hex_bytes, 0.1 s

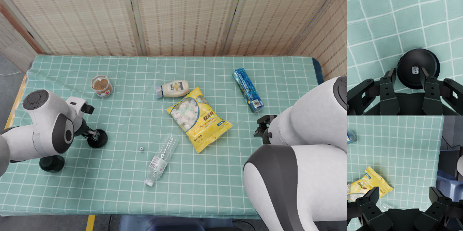R 220 550 117, 0 100 1, 3 1 -100, 85. L -352 820 242, 6 100 -1, 95 -6 -30, 41. Camera 860, -1 93 37, 100 2 0

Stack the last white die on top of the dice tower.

80080080080080080000281083A81581780080682A
